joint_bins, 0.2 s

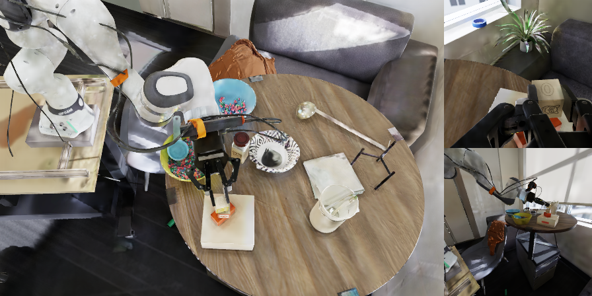R joints -18 17 -19 -101 -83 143 -72, 588 -523 152, 19 -90 -39, -98 -21 0, 30. Camera 584 -793 840, 2 51 -86, 100 -3 0

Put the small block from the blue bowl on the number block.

129 129 128 128 126 127 131 1
